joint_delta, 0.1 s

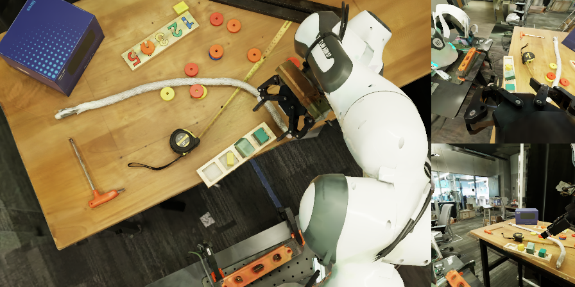R joints -39 18 7 -121 31 99 28, 423 -106 113, -18 74 -65, 97 24 1, 82. Camera 178 119 1277, 21 -9 -97, -39 -92 0

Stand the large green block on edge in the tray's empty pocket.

R503508501506497502509500
